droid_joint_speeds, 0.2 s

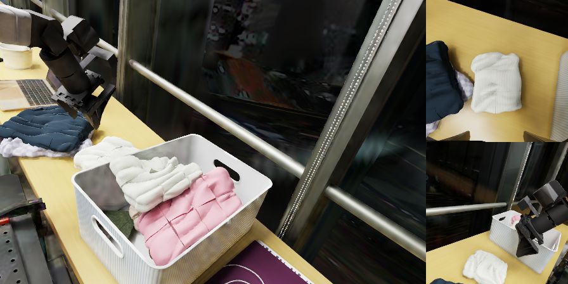R joints 28 128 119 -46 0 0, 473 256 191, 50 27 -82, 47 -88 -1, 73. Camera 310 -412 551, 59 64 -48, 79 -57 21

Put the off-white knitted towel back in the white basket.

[-0.03, 0.29, 0.14, 0.15, 0.01, 0.00, 0.01]
